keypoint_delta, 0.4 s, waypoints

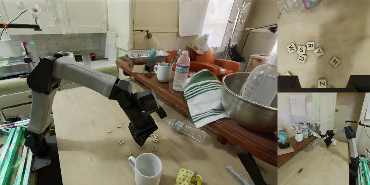R 16 457 426, 41 90 14, 32 0 -95, 31. Camera 488, 1 47 88, 100 -3 0

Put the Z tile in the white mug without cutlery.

R502518501499501496496501505
